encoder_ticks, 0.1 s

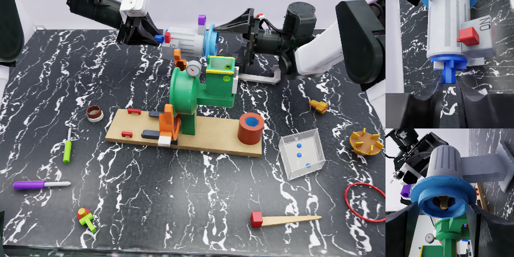R joints 12 151 100 55 -69 100, 509 -26 104, 15 99 1, -10 2 -99, 69. L joints -6 137 118 -49 61 97, 522 125 111, 10 -90 -43, -86 14 -49, 18. Camera -104 -8 483, 67 5 -74, 6 -100 -2
2182,3772,3184,2672,1262,3185,69,1984,3607,3394,1495,2745,3150,18

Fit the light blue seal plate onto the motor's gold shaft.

2186,3773,3188,2665,1268,3182,28,1984,3607,3394,1495,2745,3150,0
